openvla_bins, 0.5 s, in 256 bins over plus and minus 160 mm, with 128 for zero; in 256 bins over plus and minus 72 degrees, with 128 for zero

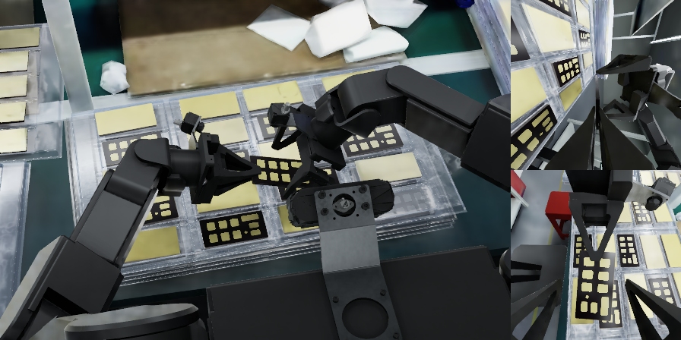R 46 -3 1352, -63 56 54, -17 -77 61, 95. L -4 2 1349, 95 5 30, 26 -62 -74, 4. Camera 1170, 0 -62 -78

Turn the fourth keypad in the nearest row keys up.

128 128 128 128 128 128 244 130 129 128 126 128 128 0
